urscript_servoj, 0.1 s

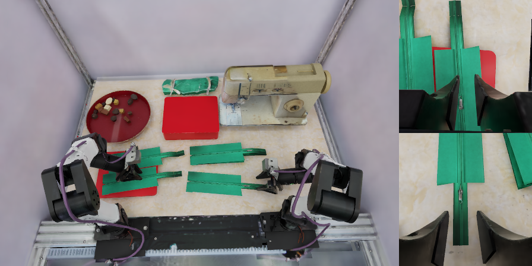R joints -20 77 24 -60 -60 -116, 140 -218 40, 12 88 -46, 99 -13 0, 41. L joints 14 84 46 -72 50 109, 185 242 76, -3 -80 -60, -99 -4 10, 22. Camera -168 6 954, 51 0 -86, -4 -100 -2
servoj([-0.3516, 1.3370, 0.4273, -1.0448, -1.0480, -2.0258]) # right
rq_move(138) # right
servoj([0.2453, 1.4661, 0.8039, -1.2603, 0.8711, 1.9061]) # left
rq_move(193) # left

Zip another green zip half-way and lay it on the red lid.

rq_move(134) # right
servoj([0.0160, 1.3226, 0.6906, -0.9843, 0.9376, 1.5056]) # left
rq_move(192) # left
